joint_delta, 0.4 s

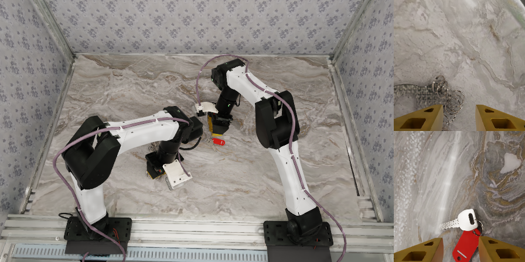R joints 26 141 121 -87 -30 -78, 331 -48 57, -44 33 -83, 89 23 -39, 27. L joints -50 108 74 -79 -1 94, 165 125 72, -24 31 -92, -56 73 39, 22. Camera -163 -17 925, 50 3 -87, 3 -100 -1

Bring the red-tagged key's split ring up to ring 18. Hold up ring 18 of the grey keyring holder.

R493538525504493466499 L499515462579502506499
